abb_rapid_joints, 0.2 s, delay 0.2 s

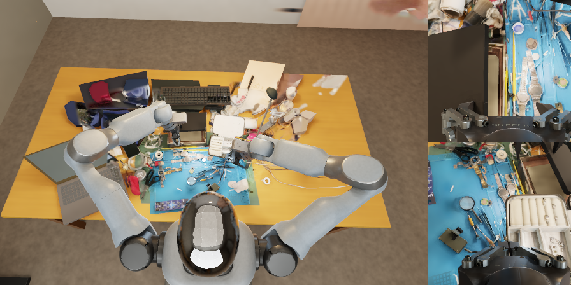R joints -112 -45 71 117 75 -27 -17, 435 -66 203, 22 43 -88, 97 -15 18, 3. L joints 124 56 -73 -84 -57 26 44, 566 165 153, 14 -18 -97, -99 -7 -13, 100. Camera -50 -6 1313, 45 0 -89, 3 -100 1
T_ROB_R: MoveAbsJ [-112.4,-44.8,71.2,117.0,75.2,-26.8,-16.7], vmax, fine, tool0;
T_ROB_R: g_MoveTo 3.0;
T_ROB_L: MoveAbsJ [123.7,56.3,-72.8,-83.8,-57.2,26.4,44.3], vmax, fine, tool0;
T_ROB_L: g_MoveTo 99.9;

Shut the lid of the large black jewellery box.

T_ROB_R: g_MoveTo 0.0;
T_ROB_L: MoveAbsJ [128.2,56.4,-70.9,-86.4,-58.6,25.5,37.2], vmax, fine, tool0;
T_ROB_L: g_MoveTo 100.0;
